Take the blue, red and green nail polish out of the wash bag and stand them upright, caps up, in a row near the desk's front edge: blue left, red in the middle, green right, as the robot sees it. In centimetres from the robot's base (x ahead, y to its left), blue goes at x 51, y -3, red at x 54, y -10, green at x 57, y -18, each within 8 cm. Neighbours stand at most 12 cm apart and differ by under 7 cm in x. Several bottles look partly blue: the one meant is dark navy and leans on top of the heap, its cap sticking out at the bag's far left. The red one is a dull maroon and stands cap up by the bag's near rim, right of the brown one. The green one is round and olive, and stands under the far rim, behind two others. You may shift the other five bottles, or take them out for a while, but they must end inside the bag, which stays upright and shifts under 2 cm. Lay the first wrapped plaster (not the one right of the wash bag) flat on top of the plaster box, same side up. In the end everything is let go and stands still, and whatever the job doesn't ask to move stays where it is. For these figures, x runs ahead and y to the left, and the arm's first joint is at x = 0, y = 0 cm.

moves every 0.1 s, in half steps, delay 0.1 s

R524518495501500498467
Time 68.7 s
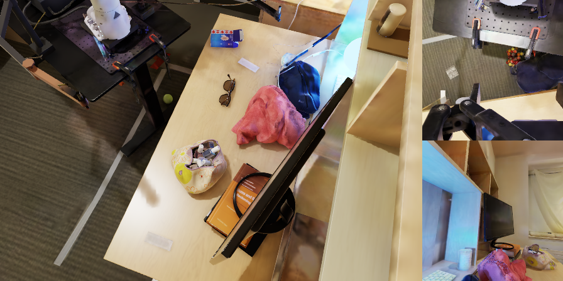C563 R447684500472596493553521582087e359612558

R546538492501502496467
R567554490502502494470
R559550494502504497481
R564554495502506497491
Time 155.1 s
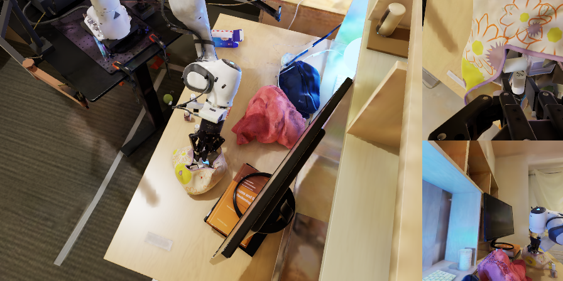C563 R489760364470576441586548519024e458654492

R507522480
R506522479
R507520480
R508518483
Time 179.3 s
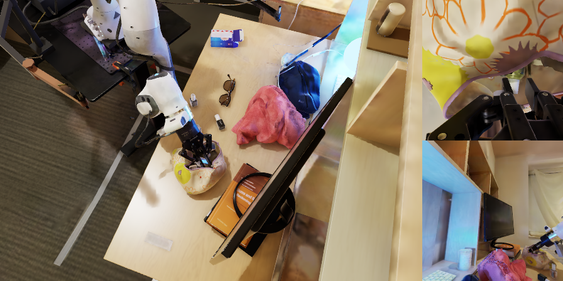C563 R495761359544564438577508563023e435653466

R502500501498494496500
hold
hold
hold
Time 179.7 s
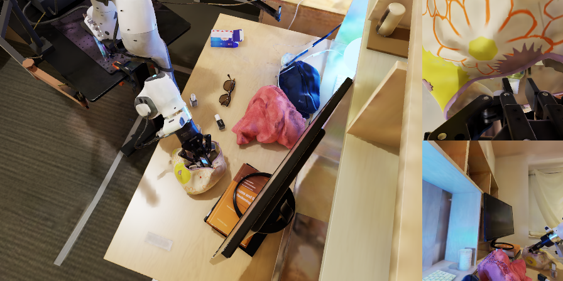C563 R495761359547563438576507565023e434654465

R503500502
R503500502
hold
hold
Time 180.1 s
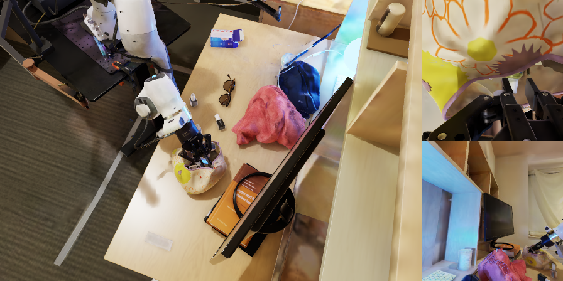C563 R496761359547563438576507565023e433654464

hold
R502504497
R506508492
R510512487
R512514484
R512516484
R510516483
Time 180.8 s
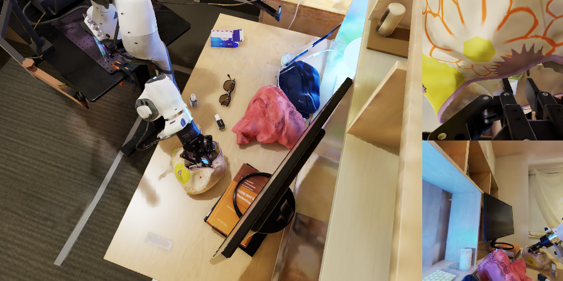C563 R497762358548562438575507566023e434656464

R506514482
R506510482
R505508484
R505508484e486504489
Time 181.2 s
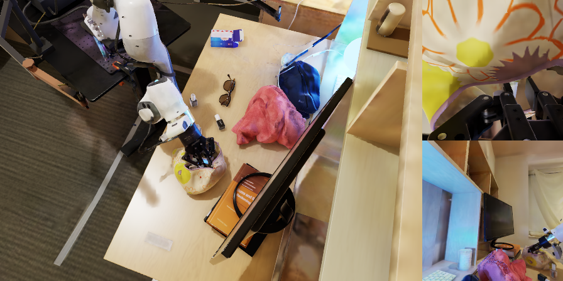C563 R499763357549562438575507566023e434659463

R505508486e486504489
R504508485
R501506486
R501506488
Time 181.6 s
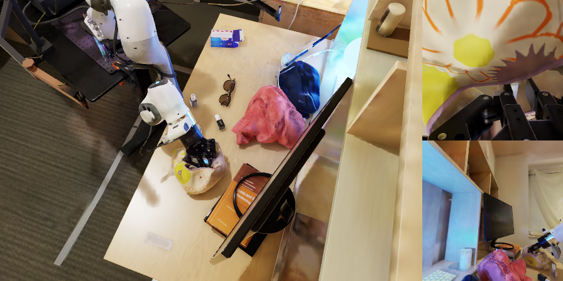C563 R499764356549562439574507566023e432659462

R499506492
R500506493503504502500
R499506494503504502500
R499506494503504502500
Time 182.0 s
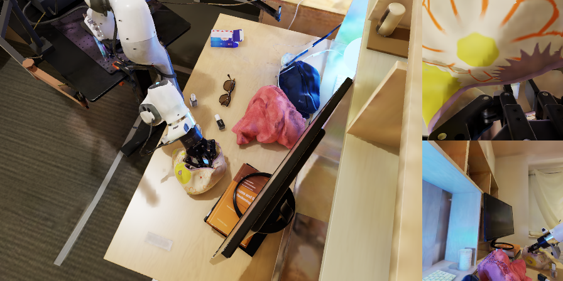C563 R500764355549562439575507566023e432660461

R498506496
R497506498
R496506499
R494506501
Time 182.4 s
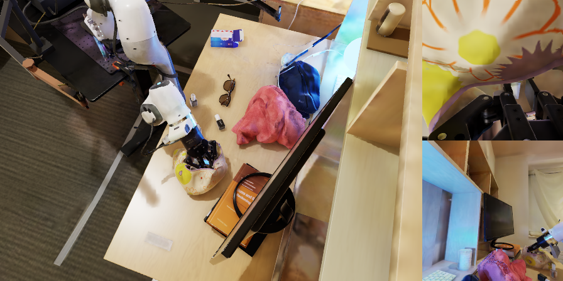C563 R500764354548563438575507565023e432660461

R496506502
R496506502
R493504502500502503496
R491500506
R490498507
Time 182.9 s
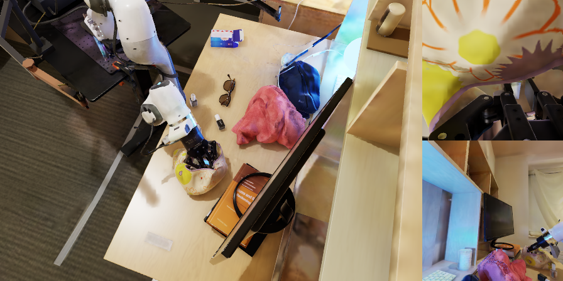C563 R500764354548563438576507565020e431660461

R489496512
R489496512
R489496512
R489496512
R489496512
R489496512
R492498511
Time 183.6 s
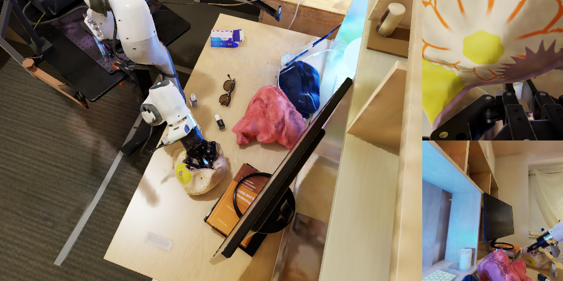C563 R499764354547563438576507565019e431659461

R494498511
R500496507
R500500500
R500500500500500500500
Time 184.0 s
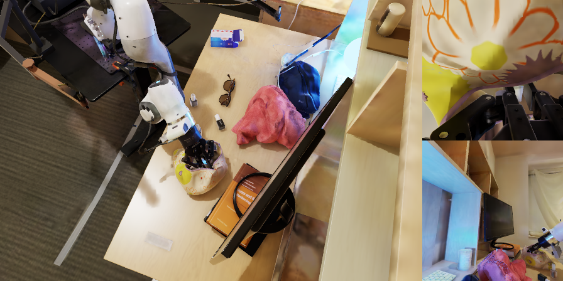C563 R498764355546564438576508565019e432658462

hold
hold
R505498496
R505496496
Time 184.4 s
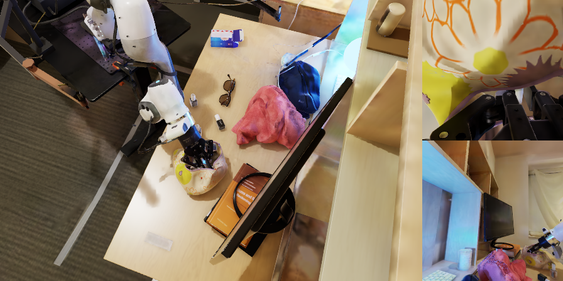C563 R497765355545564438576508564019e432658462

R505496496
R508496496
R509496494
R509496494501500496500
R510496493
R510496493
R512496491502498494500
R513496490503498492500e475508484
R513496490503498492500
R511496488503498492500
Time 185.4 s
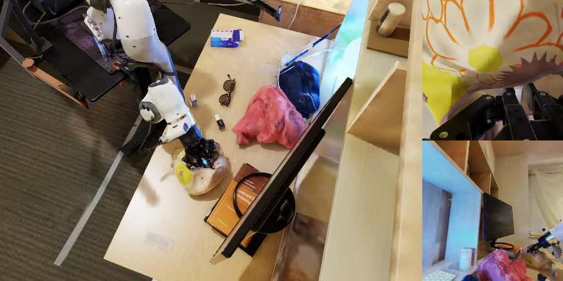C563 R498764356546564439576507565019e432658462

R510498487502498494500
R508498486
R507500488
R504500488
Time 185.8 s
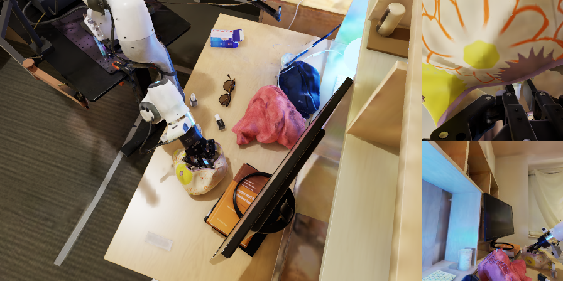C563 R499764356548564439576505565019e430658461

R504502488
R504502488
R501502488
R500504490
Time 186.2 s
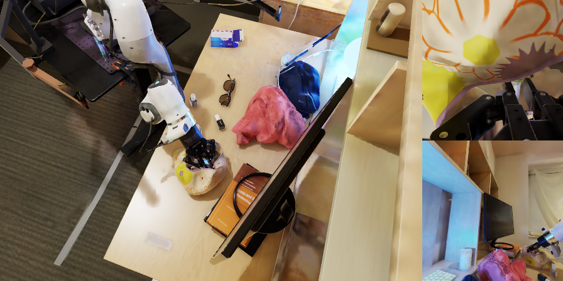C563 R499763355548564440575505565019e429658460

R502506494
R504506498
R506506502
R506502502
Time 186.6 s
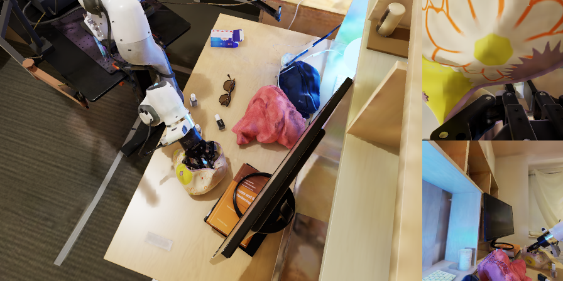C563 R499764354549563440576504565019e428659460

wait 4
R502502501
hold
R503504500
R504504498
R504506498
R505506496
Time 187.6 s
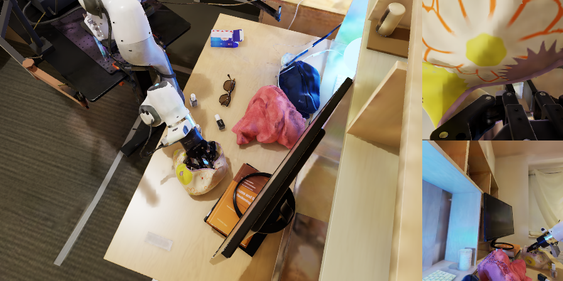C563 R500764354549563440575504566019e428660459

R505508496
R505508496
R502508497
R501508498
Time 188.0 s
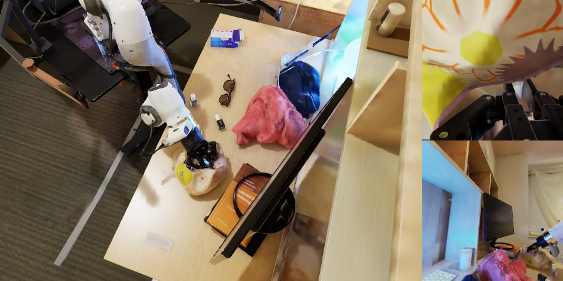C563 R500764354549563440575504566019e429660459

R501508498
R500508497
R500508497
R498508499
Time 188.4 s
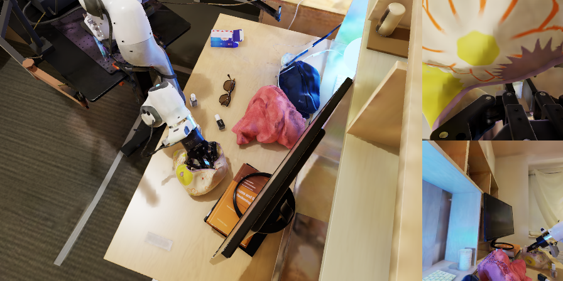C563 R501764353549563440575504566019e429660459

R498508499
R497508500
R497508500
R496508502
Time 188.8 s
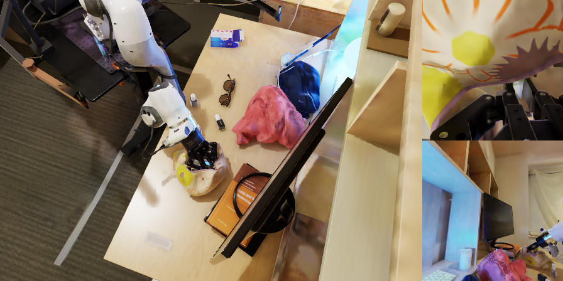C563 R501764353549563440575504566019e429661459

R496508502
R499506502
R500504500
R503500500500500500500
R504498498498498499500
R504498498
R504498498496498499500
R504498498
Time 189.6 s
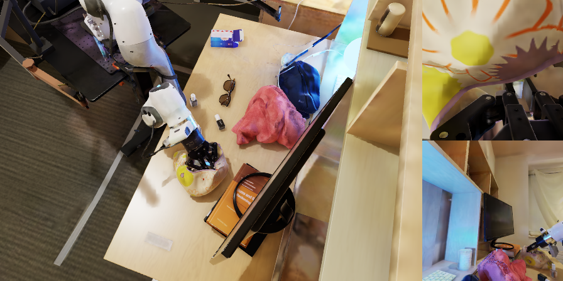C563 R501764353549562440575504566019e429661459

R504498498496496499500e494506495
R504498498496496499500e494506495
R504498498496496499500
R502498497496496499500
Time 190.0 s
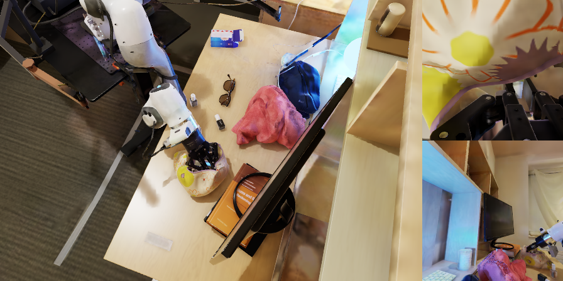C563 R502764352550562439575504566019e429662459

hold
hold
hold
hold
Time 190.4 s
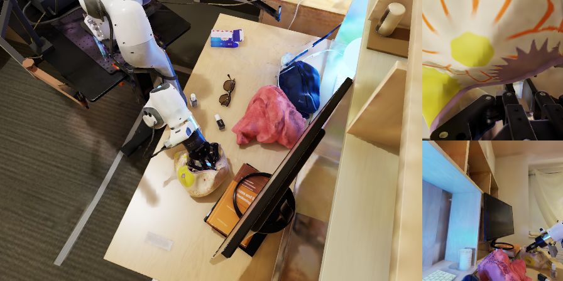C563 R502764352550562439575505566019e429662459

hold
hold
hold
hold
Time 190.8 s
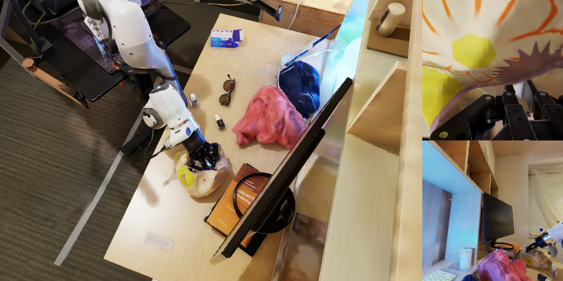C563 R502764352551561439574505567019e428662458

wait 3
R497500500
R496502502
R495504504
R494504505
R492506507503500502500
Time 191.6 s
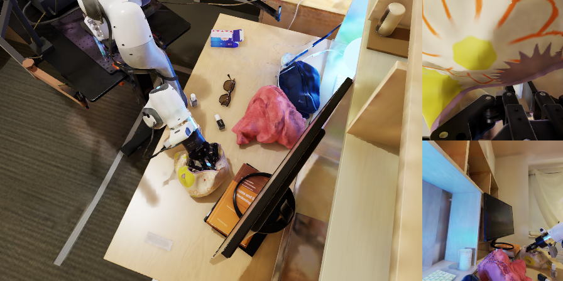C563 R502764352551561439574505567019e428663458

R488506509
R486506512
R484506515504500505500
R481506518504500505500
R480506523505500506500
R478506526505500506500
R475506526507500508500
R475506526507502508500e489466504
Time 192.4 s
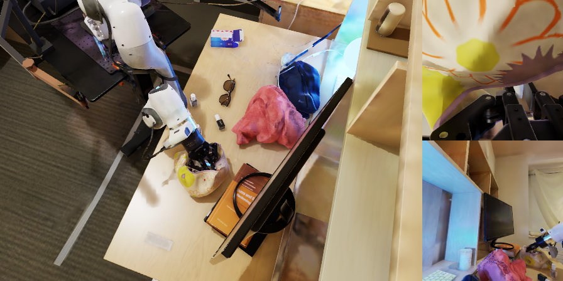C563 R502764352551560439574505567019e428663458

R478506526507502508500
R481506526508500506500
R482506527508500506500
R484506525508500506500
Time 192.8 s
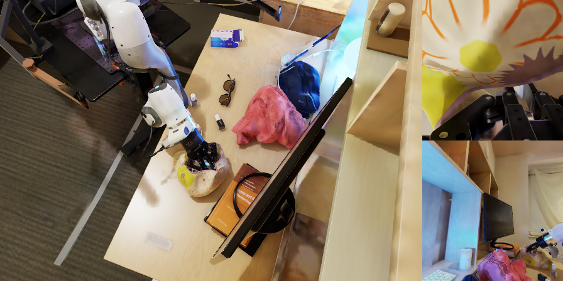C563 R501764352551560439574505567019e427662458

R485506524507500508500
R486506525507500508500
R488506523508500506500
R489506522506500505500
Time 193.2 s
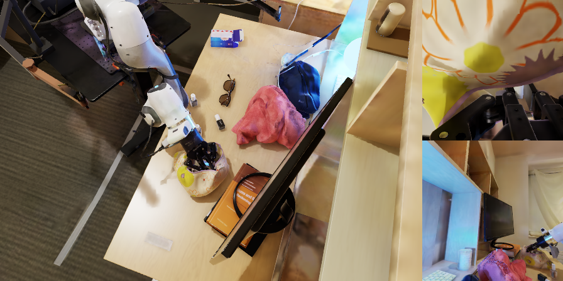C563 R500764353551561439574505567019e426661458

R490506520506500505500
R494504518505500504500
R496502515
R499502512
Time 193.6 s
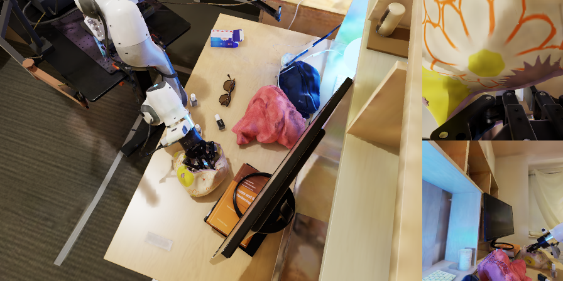C563 R499764354550562440574505567019e426660458

R501502508
R502502507
R501500506
R502500504
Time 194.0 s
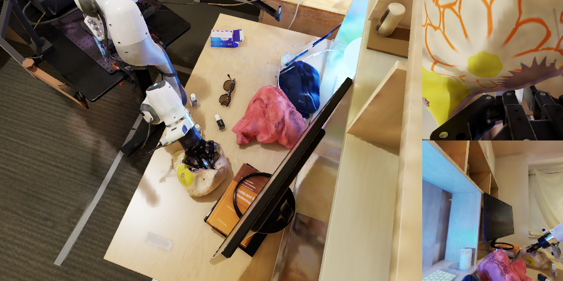C563 R499764355549563440574505567019e426659458

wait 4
R500500503
R499502504
R495502506502500501500
R493502510
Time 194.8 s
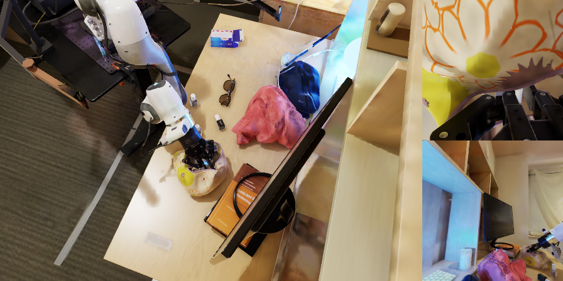C563 R499765356549564441574505567019e426658459

R488502509
R487500508502500504500
R487500508
R488500506
